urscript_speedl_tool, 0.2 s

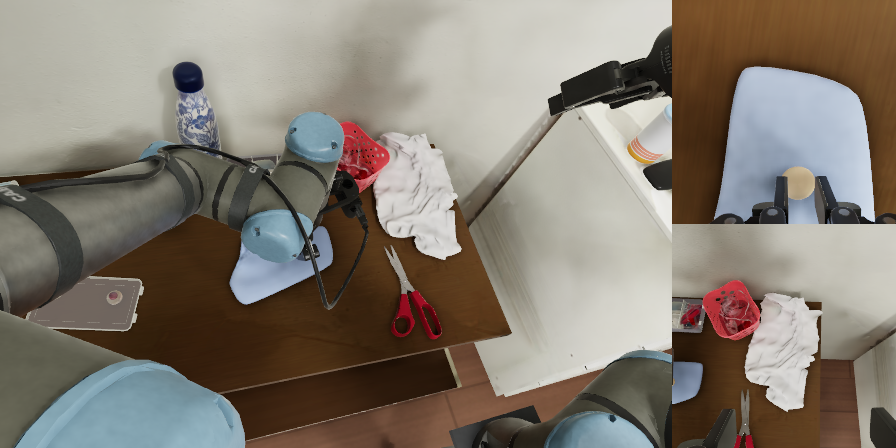R 350 317 394, -13 88 45, 96 0 28, 87. L 28 713 380, 0 100 0, 40 0 -91, 21. Camera 749, 12 84 52, 99 -15 0

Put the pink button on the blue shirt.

speedl(in_tool([0.000, 0.000, 0.000, 0.00, 0.00, 0.00]), a=5) # right
rq_move(1) # right
speedl(in_tool([-0.018, -0.003, -0.031, 0.00, 0.00, -0.04]), a=5) # left
rq_move(193) # left
